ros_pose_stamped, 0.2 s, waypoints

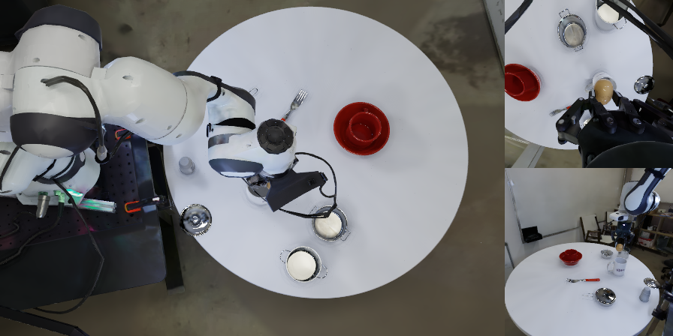R 505 -118 181, 3 -2 -100, -95 -32 -2, 43. Camera 399 -397 1415, 5 25 -97, 98 -19 0
pose: {position: {x: 0.5049, y: -0.1184, z: 0.1814}, orientation: {x: -0.812, y: 0.584, z: -0.016, w: 0.002}}
gripper: {position: 0.0431}

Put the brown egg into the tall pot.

pose: {position: {x: 0.5150, y: -0.1779, z: 0.1823}, orientation: {x: -0.802, y: 0.597, z: 0.001, w: 0.000}}
gripper: {position: 0.0028}
